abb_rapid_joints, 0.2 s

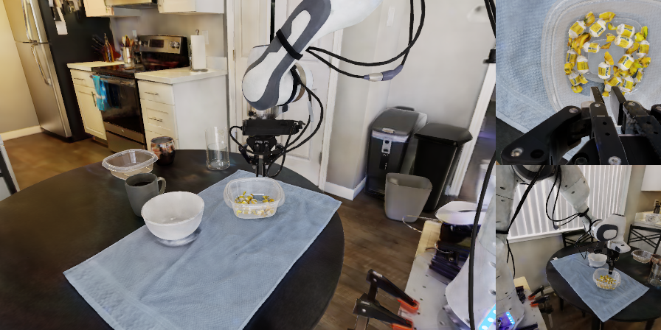R joints -7 19 -3 -123 3 143 39, 567 -102 115, 3 1 -100, 77 63 3, 13. Camera 130 571 502, 53 -74 -41, -82 -58 -1
MoveAbsJ [-7.0,19.5,-3.5,-122.8,3.1,142.7,38.9], vmax, fine, tool0;
g_MoveTo 12.9;

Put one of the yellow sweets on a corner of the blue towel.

MoveAbsJ [-6.1,20.1,-2.8,-122.0,1.8,141.8,35.7], vmax, fine, tool0;
g_MoveTo 33.0;
